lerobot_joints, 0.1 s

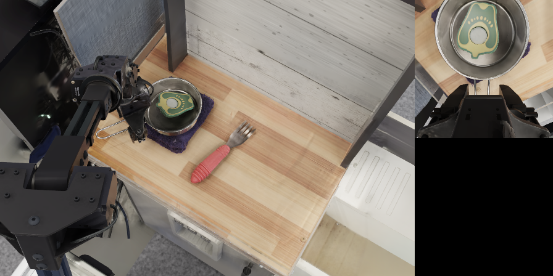R joints 31 22 15 2 53 59, 286 173 40, -2 -1 -100, -48 -88 2, 44. Camera 79 -111 771, 32 22 -92, 56 -83 0
{"j1.pos": 31.3, "j2.pos": 21.9, "j3.pos": 14.6, "j4.pos": 2.0, "j5.pos": 53.5, "j6.pos": 59.2, "grip.pos": 79}

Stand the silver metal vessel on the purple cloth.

{"j1.pos": 29.1, "j2.pos": 14.5, "j3.pos": 13.6, "j4.pos": 2.0, "j5.pos": 60.7, "j6.pos": 57.3, "grip.pos": 99}
